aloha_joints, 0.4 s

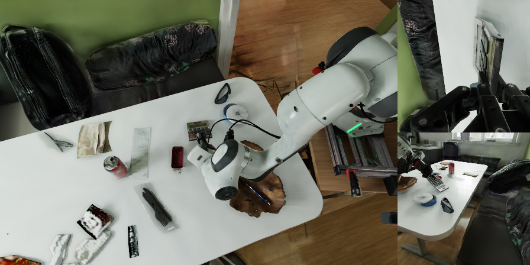R joints 35 51 -8 -89 -57 114 51, 652 130 71, 28 -79 -54, -12 53 -84, 14. Camera 630 518 878, 3 -45 -89, -100 -6 0
[0.607, 0.894, -0.145, -1.552, -0.988, 1.994, 0.885, 0.16]

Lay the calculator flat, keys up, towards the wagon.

[0.608, 0.914, -0.141, -1.534, -0.983, 1.991, 0.891, 0.00]
